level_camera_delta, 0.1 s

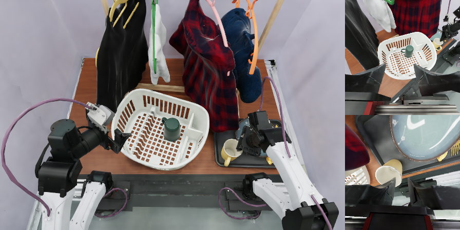R 311 850 303, 5 94 32, 93 7 -35, 38. L -175 640 308, 59 31 75, 79 1 -62, 86. Camera 965, 1 88 48, 100 -1 0

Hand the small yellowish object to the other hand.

R499515502502499500499 L500500500500500500501
